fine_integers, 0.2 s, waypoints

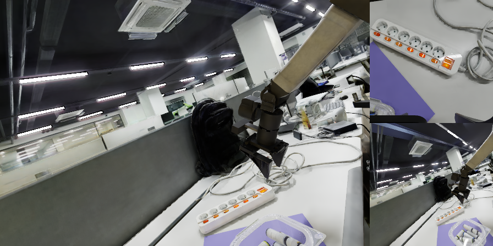R 385 -66 157, 54 -10 -84, -17 -99 0, 74. Camera 107 489 429, 72 -69 -5, -66 -65 -38
38487,-6605,15726,29499,-2498,8818,7379

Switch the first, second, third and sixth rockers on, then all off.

37439,-6734,16100,29460,-2479,8993,7400
